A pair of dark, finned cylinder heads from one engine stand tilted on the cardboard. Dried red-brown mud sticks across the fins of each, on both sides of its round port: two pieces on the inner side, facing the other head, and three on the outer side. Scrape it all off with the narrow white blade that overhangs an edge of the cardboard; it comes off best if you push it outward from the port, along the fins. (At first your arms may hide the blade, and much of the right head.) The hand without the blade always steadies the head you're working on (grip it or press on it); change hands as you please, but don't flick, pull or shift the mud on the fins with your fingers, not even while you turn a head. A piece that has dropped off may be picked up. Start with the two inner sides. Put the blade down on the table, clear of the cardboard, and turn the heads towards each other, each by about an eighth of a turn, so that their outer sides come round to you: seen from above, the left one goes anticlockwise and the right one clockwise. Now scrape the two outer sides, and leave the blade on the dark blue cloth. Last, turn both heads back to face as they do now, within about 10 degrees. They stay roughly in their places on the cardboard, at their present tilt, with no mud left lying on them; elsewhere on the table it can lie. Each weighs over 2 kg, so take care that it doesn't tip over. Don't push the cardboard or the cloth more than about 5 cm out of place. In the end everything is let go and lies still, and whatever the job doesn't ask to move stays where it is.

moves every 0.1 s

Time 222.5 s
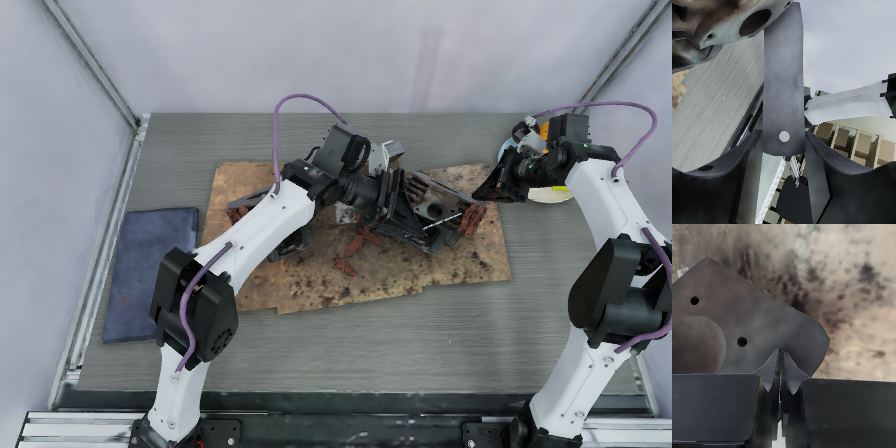C564 R574690358449575542579561487000 L536664323590541484539409485032

R495509490497495500500 L519509501505490507490
R495509490497495500500 L519509499505488508490
R495509490497495500500 L516509500505487509490
R495509490497495500500 L513509501505486509490
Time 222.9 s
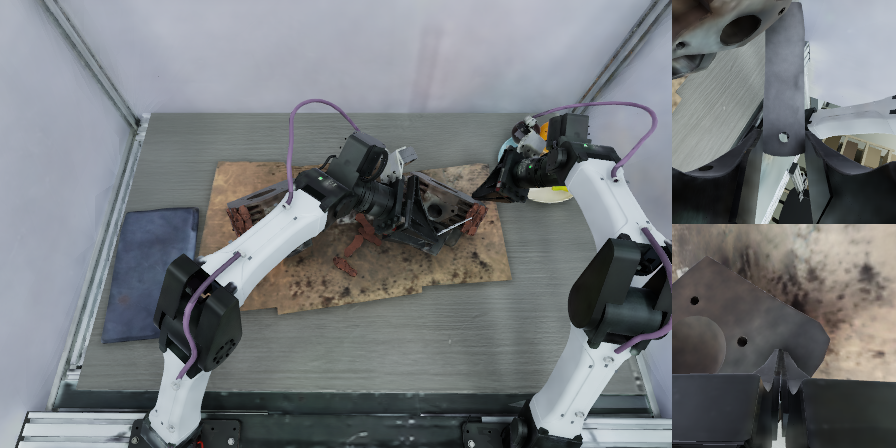C564 R574690358449575542579561487000 L542665320588546489544412484032

R495509490497495500500 L514510501506485510490
R495509490497495500500 L514511501506485511490
R495509490497495500500 L514509502506485511490
R495509491497495500500 L513507503506484511490
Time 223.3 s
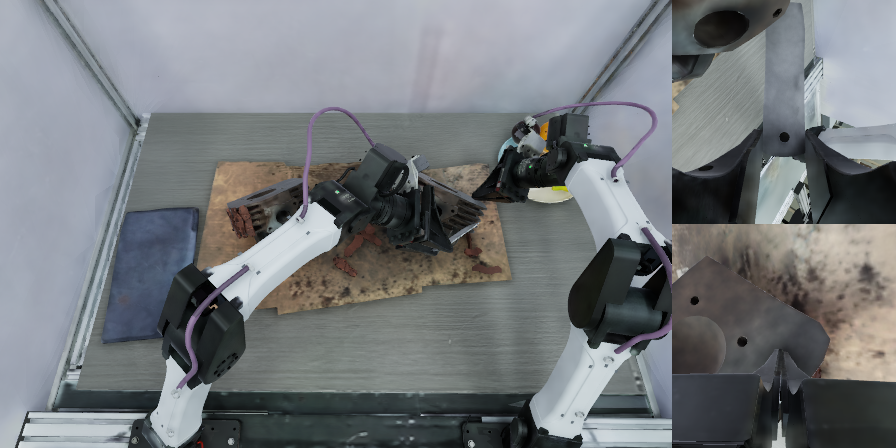C564 R574690358449575542579560487000 L547667317584554499553417483032

R495509490497495500500 L513504503506484511490
R495509490497495500500 L514501504507484511490
R495509490497495500500 L514503506506485510490
R495509490497495500500 L515505507505487509490
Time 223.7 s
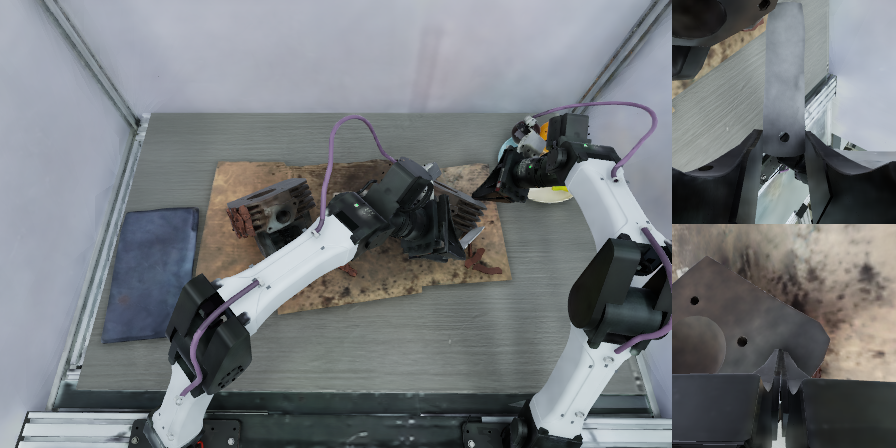C564 R574690358449575542579560487000 L553668315578562511563424484032

R495509490497495500500 L515508504503490506490
R495509490497495500500 L515513500500494505490
R495509490497495500500 L512507498499496504490
R495509490497495500500 L509496499498498503490
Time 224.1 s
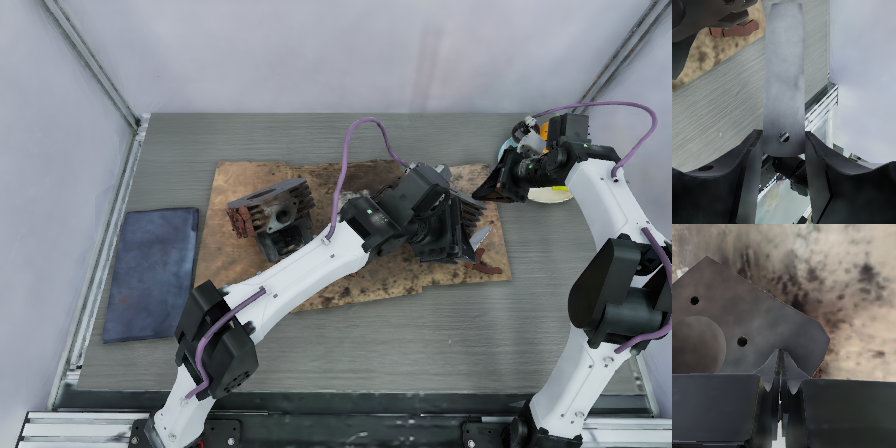C564 R574690358449575542579560487000 L557667313576564515566426484032

R495509490497495500500 L504479505500498501490
R495509490497495500500 L501466509502498499490
R495509490497495500500 L499477509
R495509490497495500500 L499496505
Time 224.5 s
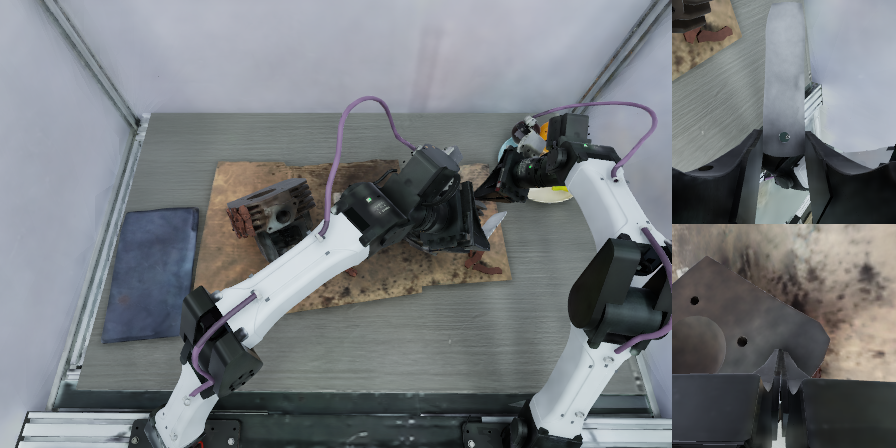C564 R574690358449575542579560487000 L558654313578560517562424481032

R495509490497495500500 L499515504497498504490
R495509490497495500500 L499520504497498504490
R495509490497495500500 L500518505498498503490
R495509490497495500500 L501517506498498502490
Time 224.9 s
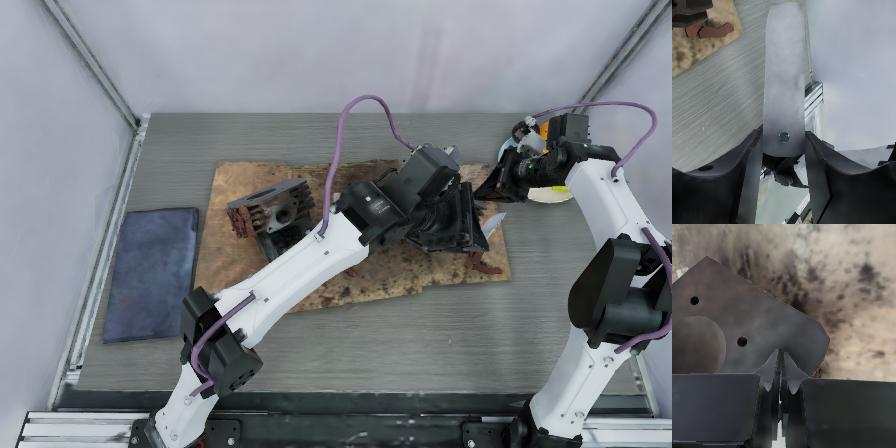C564 R574690358449575542579560487000 L558655313577561516563425482032

R495509490497495500500 L501516506498498502490
R495509490497495500500 L501514506
R495509490497495500500 L500510505
R495509490497495500500 L499504504
